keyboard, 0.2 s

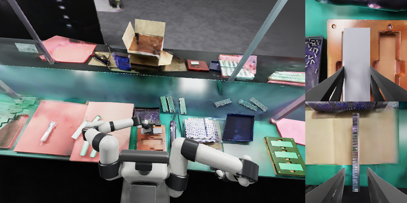R 460 1158 273, 3 86 51, 100 0 -6, 38. L 27 1158 504, 43 90 -1, 2 -2 -100, 44. Camera 1235, 2 83 56, 100 -3 0

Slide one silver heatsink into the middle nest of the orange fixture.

R> x1 L> a5 r9 s39 k5 j1 x11
